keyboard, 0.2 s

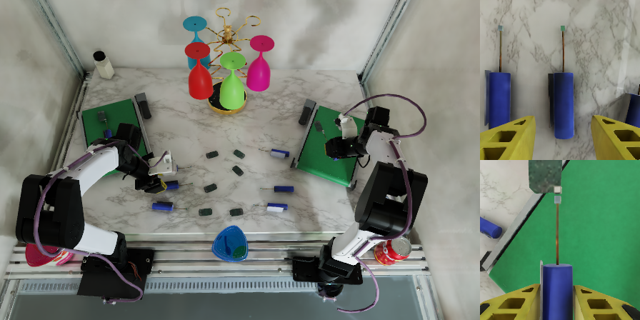R 327 850 529, -32 85 42, 94 22 26, 22. L -218 887 425, 48 87 7, 15 0 -99, 40. Camera 946, 3 87 49, 100 -3 0

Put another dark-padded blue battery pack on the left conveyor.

R> d19 f1 w7 k1 e9 x22 L> d1 w1
